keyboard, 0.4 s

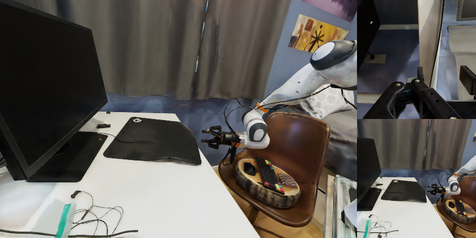R 191 399 799, -99 9 12, -9 -100 1, 54. Camera 398, 4 36 93, 99 -12 0

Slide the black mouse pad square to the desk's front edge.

> a39 f3 w14 x1
